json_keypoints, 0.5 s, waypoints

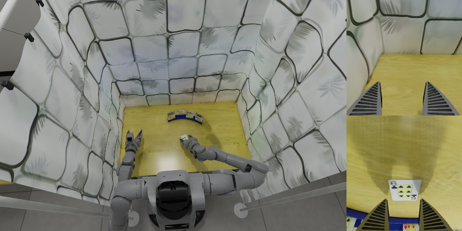R 440 -106 32, 63 23 -74, -34 94 0, 66. L 494 273 101, 86 0 -50, 1 -100 1, 89. Camera -147 -12 1447, 49 -1 -87, -6 -100 -3
{"right": {"points": [363.8, -133.2, 120.3, 454.4, -146.2, 31.6, 425.5, -65.6, 31.6]}, "left": {"points": [389.8, 272.6, 161.1, 493.9, 218.5, 101.0, 493.1, 327.6, 100.4]}}

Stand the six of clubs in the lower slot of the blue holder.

{"right": {"points": [359.3, -133.2, 106.6, 448.9, -144.3, 17.6, 420.9, -67.1, 17.7]}, "left": {"points": [389.9, 272.5, 161.2, 494.0, 218.0, 101.1, 493.2, 328.0, 100.5]}}
